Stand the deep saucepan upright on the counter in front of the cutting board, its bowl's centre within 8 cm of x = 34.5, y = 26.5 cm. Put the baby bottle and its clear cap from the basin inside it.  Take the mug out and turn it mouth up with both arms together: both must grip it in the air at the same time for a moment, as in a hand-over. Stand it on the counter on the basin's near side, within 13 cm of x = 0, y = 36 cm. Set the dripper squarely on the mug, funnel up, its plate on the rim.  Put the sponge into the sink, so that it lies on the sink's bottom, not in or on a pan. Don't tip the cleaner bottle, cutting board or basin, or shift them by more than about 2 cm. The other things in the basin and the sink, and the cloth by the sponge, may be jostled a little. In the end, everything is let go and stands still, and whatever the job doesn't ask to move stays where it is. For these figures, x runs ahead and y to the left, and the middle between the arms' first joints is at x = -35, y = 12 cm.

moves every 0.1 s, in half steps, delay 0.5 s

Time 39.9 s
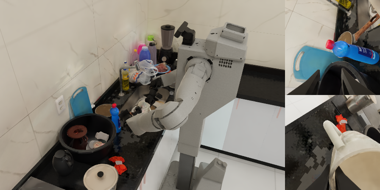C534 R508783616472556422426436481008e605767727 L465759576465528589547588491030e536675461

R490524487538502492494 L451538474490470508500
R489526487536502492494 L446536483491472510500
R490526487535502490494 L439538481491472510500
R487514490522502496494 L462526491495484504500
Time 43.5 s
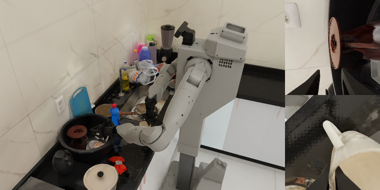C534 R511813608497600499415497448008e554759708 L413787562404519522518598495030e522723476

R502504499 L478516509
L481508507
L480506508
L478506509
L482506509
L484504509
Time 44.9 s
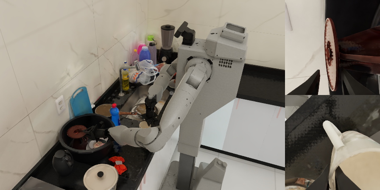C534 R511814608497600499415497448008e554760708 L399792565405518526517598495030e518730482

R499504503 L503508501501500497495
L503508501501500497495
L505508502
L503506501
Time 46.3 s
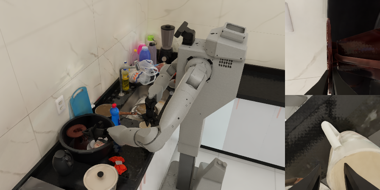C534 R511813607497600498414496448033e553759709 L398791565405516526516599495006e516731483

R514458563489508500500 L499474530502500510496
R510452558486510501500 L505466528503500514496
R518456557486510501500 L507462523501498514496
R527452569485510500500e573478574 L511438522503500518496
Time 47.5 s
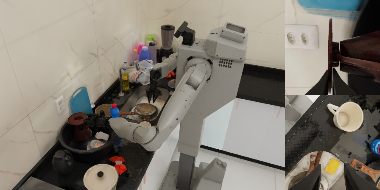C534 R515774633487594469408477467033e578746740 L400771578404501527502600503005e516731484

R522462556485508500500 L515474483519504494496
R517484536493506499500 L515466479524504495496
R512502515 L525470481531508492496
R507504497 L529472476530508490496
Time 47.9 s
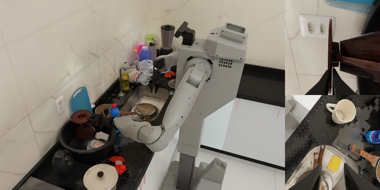C534 R520762646484589458407472477033e595739750 L411767572404502527505599510005e521723476

R502502495 L529472471530508488496
R501500497 L530468473530508488496
L529466471530506488496
L529466471530506488496
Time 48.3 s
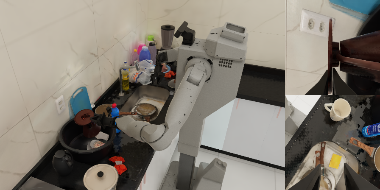C534 R522757654482586453406471483033e606734755 L415765569406507533517594529005e524715471

L532466472530506488496
L532470472530506488496
L532474472530508488496
L533476476531508486496
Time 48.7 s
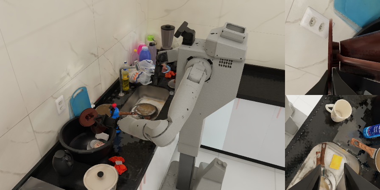C534 R522757654482586453406471483033e606734755 L422762565409511541532581549005e527703466

L533478476531506486496
L533480480529506486496
L533484485529508486496
L536486488531508486496
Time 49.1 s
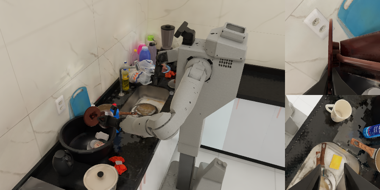C534 R522757654482586453406471483033e606734755 L429758562414510550545562564005e530690463

L536490488531506486496e499460503
L536494494530506484496e499468503
L541502495531508481496
L544506497529508480496
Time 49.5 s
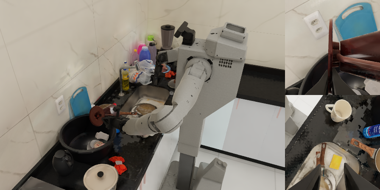C534 R522757654482586453406471483033e606734755 L437756559419509557556539573005e532680462

L543506500526506479496
L545508506525508475496
L549510509521510472496
L549518510519508471496e515498494
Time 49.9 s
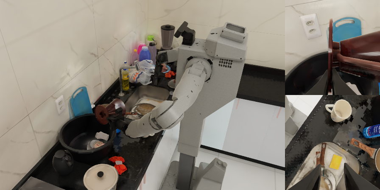C534 R522757654482586453406471483033e606734755 L446755559424504565565512575005e532675462

L551520514519508473496e517508493
L553522524524510469496
L545510536526510473496
L544520534522510474496
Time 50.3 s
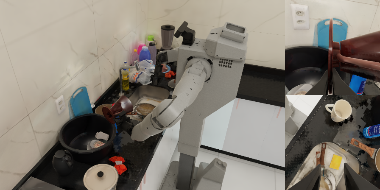C534 R522757654482586453406471483033e606734755 L456758560430505571570485570005e533673462

L549534530519510473496
L532524522510506483496
L532524522510506483496
L542528529516508476496
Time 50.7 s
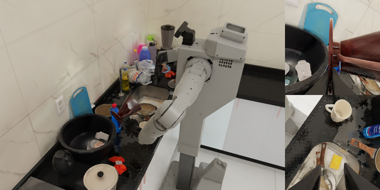C534 R522757654482586453406471483033e606734755 L468763564437509577568458560005e535675461

L533526523512506480496
L540534525512506480496
L547534531516510476496
L535528523512508480496
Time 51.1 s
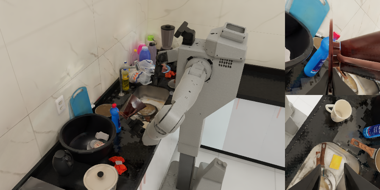C534 R522757654482586453406471483033e606734755 L476768569443507582564442550005e535680461

L540534525512508480496
L548536528516508476496
L536530520512506480496
L540534525513508478496
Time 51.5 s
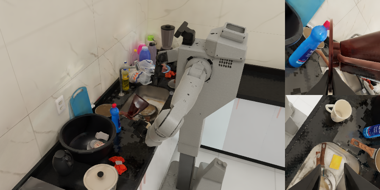C534 R522757654482586453406471483033e606734755 L485773575449505586556427538005e534687461

L547536531518512474496
L545548532520510468496
L546554534518510465496
L530534520509506479496
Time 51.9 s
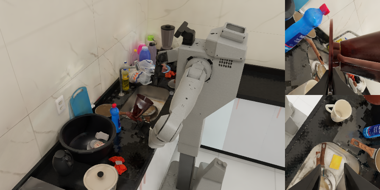C534 R522757654482586453406471483033e606734755 L493779579453503588546416528005e534695462

L519532516506504483496
L515534516507504480496
L515540516506504478496
L514526514505504485496
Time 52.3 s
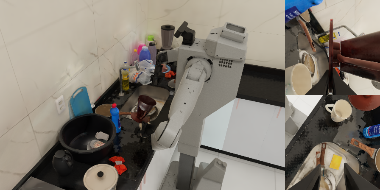C534 R522757654482586453406471483033e606734755 L501787585460500592529405512005e535705463

L511518511504504488496
L507520508504504488496
L507520506502502488496
L507520506503502490496
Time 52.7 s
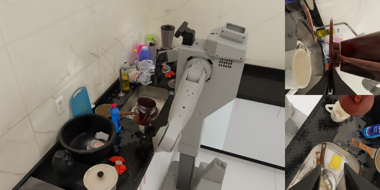C534 R522757654482586453406471483033e606734755 L504794588461500592516402507005e535712465

L507516506503504490496
L507516508503504490496
L507516506501502491496
L508514503501502493496
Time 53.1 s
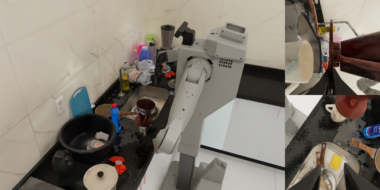C534 R522757654482586453406471483034e606734755 L505797589462500592508400503005e536717466

L507508501
L504504500
hold
hold
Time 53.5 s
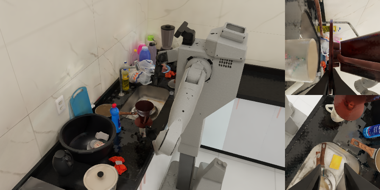C534 R522757654482586453406471483034e606734755 L505800591462499593502400500005e536720467

hold
hold
hold
hold
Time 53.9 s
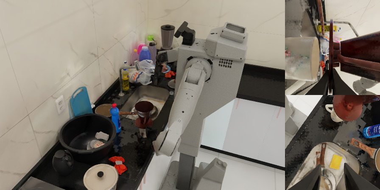C534 R522757654482586453406471483034e606734755 L506801591463499593501400499005e536721467

hold
L505510502
L510520503
L512522502
L509518501
L508516499
L506514500
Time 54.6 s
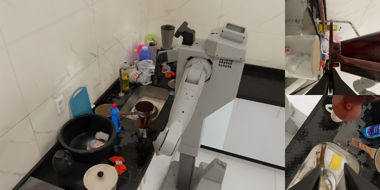C534 R522757654482586453406471483034e606734755 L507801591463500593500400500005e536722468

L504514500
L502516499e517516500
L502512499e519512499
L506510498
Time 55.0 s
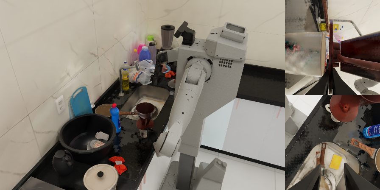C534 R522757654482586453406471483034e606734755 L508805591464500593500400500005e537724468

L510510498
L504506499
hold
hold
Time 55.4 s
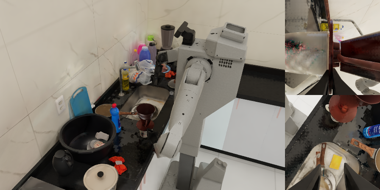C534 R522757654482586453406471483034e606734755 L507806591463499593502400500005e538726469

hold
L494500500
L490500502
L490500502498502501520
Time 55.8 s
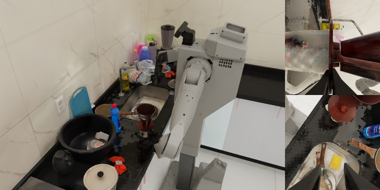C534 R522757654482586453406471483034e606734755 L509808591463500593500400500005e540727469

L494500502498500501520
L496500500500500500515
hold
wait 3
L506502478
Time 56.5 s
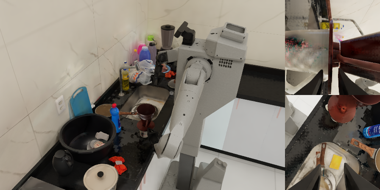C534 R522757654482586453406471483034e606734755 L509808591464500593500400500023e540727469

L515504457
L518498437496500500537
L522498425491500499537
L520496432493502499523e510446477
L482466454482504498505e491418478
L453440467470508499500
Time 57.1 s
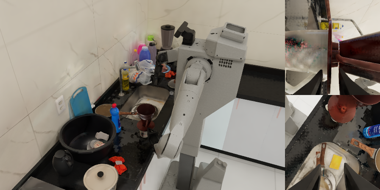C534 R522757654482586453406471483034e606734755 L509806589464497593501400498023e540724468

L432418469461512500500e458346482
L409408467457514504500e458332491
L398412481457512506500e466354496
L395416490462512507500e473374502
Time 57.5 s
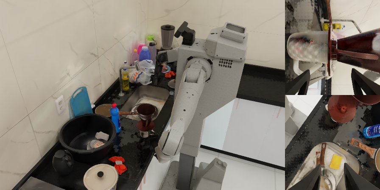C534 R522757654482586453406471483034e606734755 L510805578464504593501400505059e539713464

L409430493465512503500e482398503
L447460495479506502500e493444503
L454476503480504504500
L449486512474508500500
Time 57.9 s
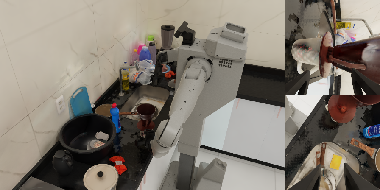C534 R522757654482586453406471483034e606734755 L499795573470524592501403525059e534695462

L459482510481506501500
L445476513481506506500
L442492510468508502500
L428488520469510504500
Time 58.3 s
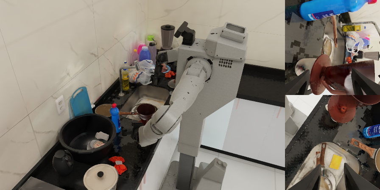C534 R522757654482586453406471483034e606734755 L485787572474542587504411545059e531681462

L422484527474510504500
L451494517482506503500
L455498522484506502500
L446504521475508501500
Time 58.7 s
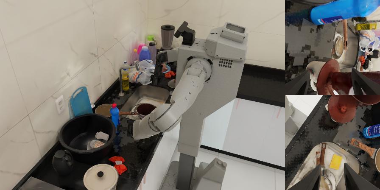C534 R522757654482586453406471483034e606734755 L476786574480560578507422562059e530682463

L441492530484506502500
L442492532484506502500
L438502527475508501500
L440496528482506503500
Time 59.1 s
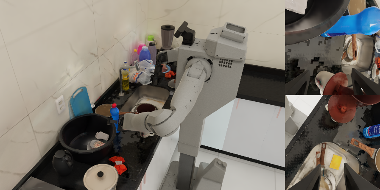C534 R522757654482586453406471483034e606734755 L465785576484573566512435575059e528692464

L435492537480508504500e459594555
L430494534474510504500
L446492528482506503500
L447494534482508503500e448542557
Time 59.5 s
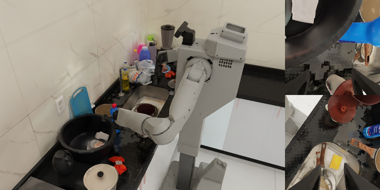C534 R522757654482586453406471483034e606734755 L453786579486584553516449585059e524708469

L441502526471510503500e436532566
L423506524471510503500e429530576
L407506531474508506500e424528584
L406508535478508504500e426522583
